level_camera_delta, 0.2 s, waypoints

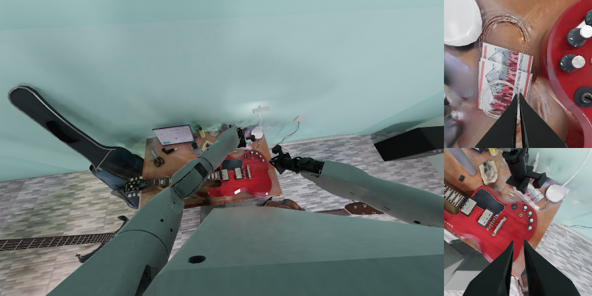R 295 680 209, -34 85 40, 77 1 64, 18. L 173 880 396, 33 94 1, 7 -1 -100, 4. Base. Head 0 66. Camera 919, 1 92 39, 100 -1 0

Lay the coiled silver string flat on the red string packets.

R500500500500500500499 L505507499500500500496 B500500500
